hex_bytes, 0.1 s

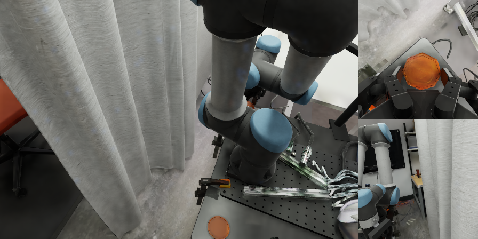R 287 690 629, 0 100 0, 90 0 43, 64. Camera 734, 0 78 62, 100 0 0

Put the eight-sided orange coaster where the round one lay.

8047FE8258008008005E6
